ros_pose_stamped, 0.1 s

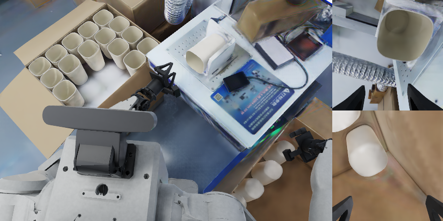R 344 -636 -92, 33 6 -94, 80 50 31, 89. L 557 -63 110, 84 -53 -10, -23 -19 -95, 53. Camera 34 -129 950, 37 8 -93, 10 -99 -4
right_pose: {position: {x: 0.3444, y: -0.6355, z: -0.0919}, orientation: {x: 0.485, y: 0.858, z: 0.109, w: 0.130}}
right_gripper: {position: 0.0892}
left_pose: {position: {x: 0.5573, y: -0.0628, z: 0.1096}, orientation: {x: -0.450, y: 0.590, z: -0.627, w: 0.237}}
left_gripper: {position: 0.0530}

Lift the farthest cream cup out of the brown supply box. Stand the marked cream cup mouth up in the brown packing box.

right_pose: {position: {x: 0.3431, y: -0.6449, z: -0.1246}, orientation: {x: 0.420, y: 0.895, z: 0.082, w: 0.127}}
right_gripper: {position: 0.0891}
left_pose: {position: {x: 0.5694, y: -0.0828, z: 0.1205}, orientation: {x: -0.404, y: 0.620, z: -0.621, w: 0.258}}
left_gripper: {position: 0.0479}
